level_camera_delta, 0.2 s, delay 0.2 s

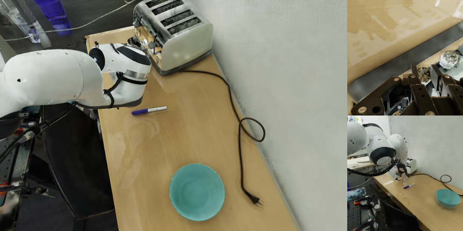R -112 747 676, 31 67 67, -40 -55 73, 26. Camera 804, 0 89 46, 100 0 0

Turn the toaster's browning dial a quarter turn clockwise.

R498499502512500507480
